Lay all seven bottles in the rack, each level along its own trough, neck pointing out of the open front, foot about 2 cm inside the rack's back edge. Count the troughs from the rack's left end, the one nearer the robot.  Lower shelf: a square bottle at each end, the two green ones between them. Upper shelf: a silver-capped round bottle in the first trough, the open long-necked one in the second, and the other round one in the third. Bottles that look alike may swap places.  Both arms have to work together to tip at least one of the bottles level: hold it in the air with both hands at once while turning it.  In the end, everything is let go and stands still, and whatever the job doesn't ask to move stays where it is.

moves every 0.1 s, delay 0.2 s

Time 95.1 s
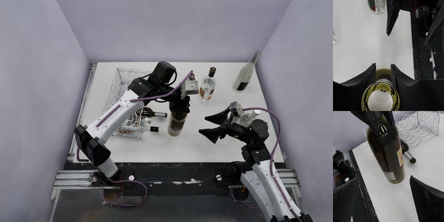C560 R540678334411499546544529585083 L527666346586550495497496400027

R502491480510489494500 L501480469503511492490
R503491480510489494500 L501483471503510492490
R502490480509490495500 L500484472502510492490
R501491483507490495500 L500482475502509492490
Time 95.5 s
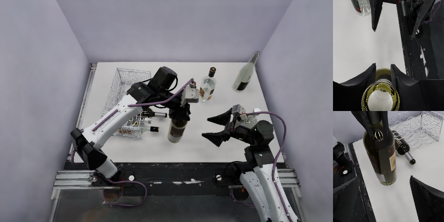C560 R542675330409499540540517590083 L527666337586550487488495401027

R499493486505492496500 L501480482503507491490
R500494487505492497500 L501480487503506492490
R500494487505493497500 L501480489503505492490
R501493487506493497500 L502480491503505492490
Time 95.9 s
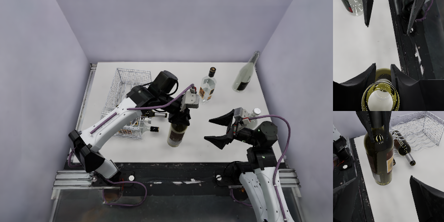C560 R543674327407500536536509593083 L526667332585550483484494401027

R501492486506493497500 L502479491503505492490
R501492487505493497500 L502479491503505492490
R500494489503494498500 L502480492503504492490
R499495491502494499500 L502483494503503493490
